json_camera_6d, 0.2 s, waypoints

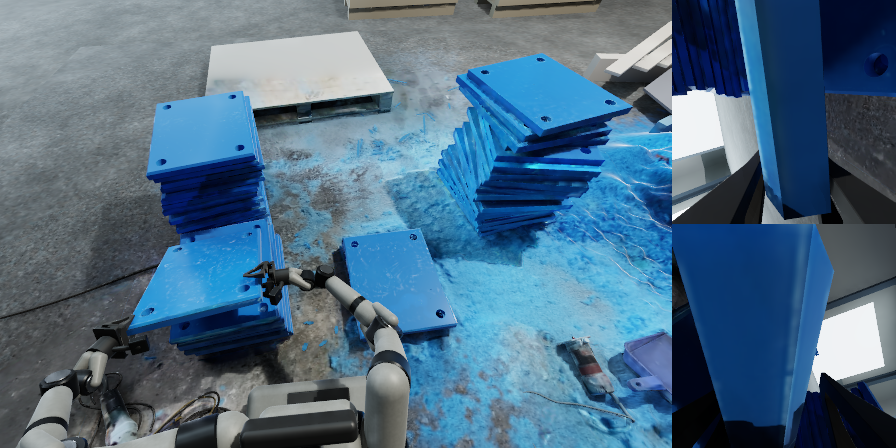R -286 192 1017, -99 14 -8, -9 -87 -49, 60. L -610 294 926, 7 -37 93, 4 93 37, 33. Camera 1318, -2 -62 -78
{"right": {"position": [-0.286, 0.192, 1.017], "rotation": [0.141, 0.474, -0.869, -0.085, -0.869, -0.487], "gripper": 0.060}, "left": {"position": [-0.610, 0.294, 0.926], "rotation": [0.996, -0.011, -0.084, 0.041, 0.929, 0.367], "gripper": 0.033}}

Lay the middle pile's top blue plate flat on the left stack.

{"right": {"position": [-0.279, 0.196, 1.013], "rotation": [0.133, 0.466, -0.875, -0.098, -0.872, -0.480], "gripper": 0.062}, "left": {"position": [-0.610, 0.292, 0.925], "rotation": [0.996, -0.014, -0.086, 0.045, 0.926, 0.375], "gripper": 0.000}}
